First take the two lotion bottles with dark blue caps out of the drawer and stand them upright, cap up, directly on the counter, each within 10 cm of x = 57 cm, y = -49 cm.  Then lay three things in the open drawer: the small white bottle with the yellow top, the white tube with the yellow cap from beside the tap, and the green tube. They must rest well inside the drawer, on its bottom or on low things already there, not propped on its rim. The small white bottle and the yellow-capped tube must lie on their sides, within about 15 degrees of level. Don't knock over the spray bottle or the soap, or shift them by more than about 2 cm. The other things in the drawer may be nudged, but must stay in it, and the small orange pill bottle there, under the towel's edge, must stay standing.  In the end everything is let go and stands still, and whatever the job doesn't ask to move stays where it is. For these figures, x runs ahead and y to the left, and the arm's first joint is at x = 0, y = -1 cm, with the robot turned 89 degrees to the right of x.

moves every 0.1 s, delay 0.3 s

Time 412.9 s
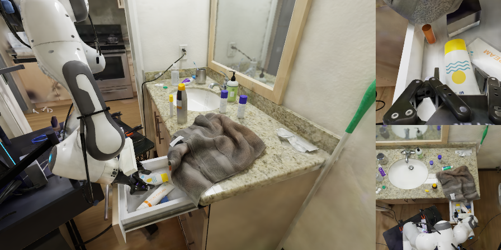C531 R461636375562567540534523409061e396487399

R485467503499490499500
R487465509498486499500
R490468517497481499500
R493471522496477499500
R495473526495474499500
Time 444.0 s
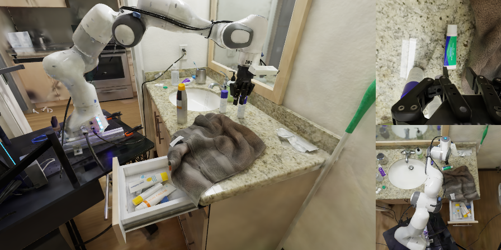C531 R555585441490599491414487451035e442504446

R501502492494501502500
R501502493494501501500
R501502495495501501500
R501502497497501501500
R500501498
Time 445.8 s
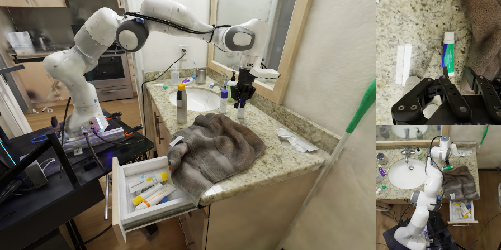C531 R555589437488598485413482453035e444509447

R505533486501497497500
R503530491501497498500
R501527495501497498500
R501523497501497498500
R500521497501497498500
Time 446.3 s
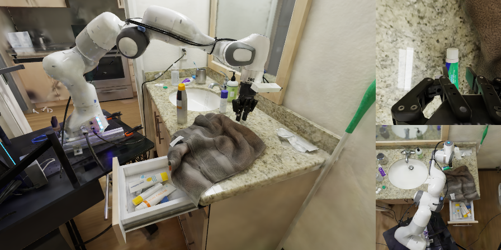C531 R557602429490599486412485454035e446514443

R500518497501497498500
R500516497501497498500
R500511497500497498500
R501507498
R501504498
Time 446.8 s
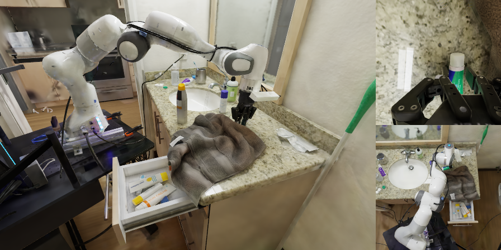C531 R557609429491599486413485454035e446516442

R500504499
R500504499501498499465
R500504499501498499465
R499504499501498499468
R497504499501499500478
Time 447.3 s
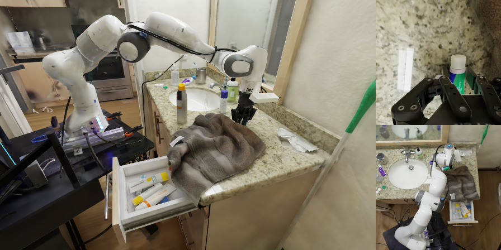C531 R557610428491599486413486453033e447517442

R497504499501499500479
R497504499501499500479
R496504499
R496504500
R496504500
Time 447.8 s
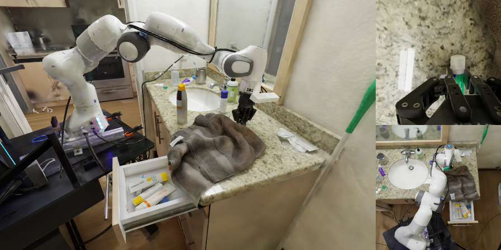C531 R558610428492599486413487452021e446517442

R496504500
R496500500
R496495500
R497487501
R497480501
R497466502
R496455503
R495442503
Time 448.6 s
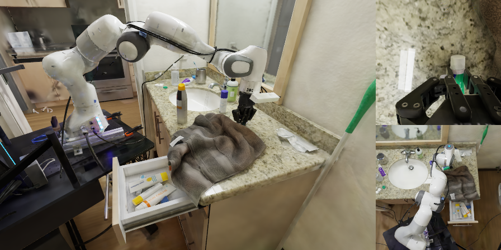C531 R558610428493599486413487452021e446515442

R494434504
R494448505
R495466505
R495483506502500502490
R496493505503500502490
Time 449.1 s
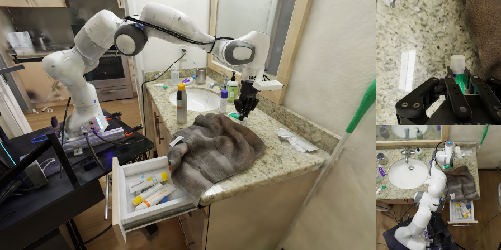C531 R559593427494599484413487452021e444511442

R496495506503501502490
R496495506503501502490
R498494505503501501490
R500495504
R500496503
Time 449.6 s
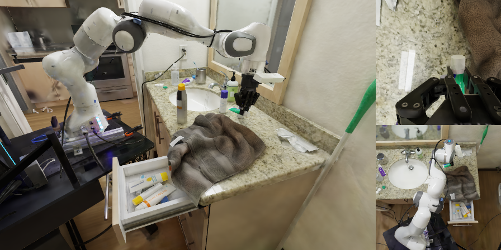C531 R558590427493599484414486452021e444508443

R500498501
hold
hold
hold
hold
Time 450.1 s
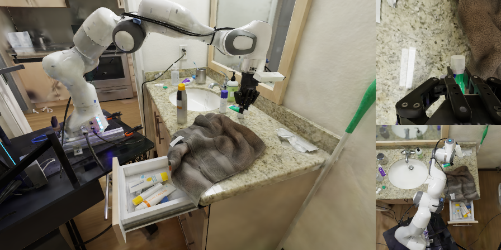C531 R557589428493599487413487452021e443507442

R488492495500503500490
R475483489499506500490
R462479484499509500490
R453477482499512499490
R452480484499512498490
R448487484498514498490
R445493485497515498490
R443497485497516498490
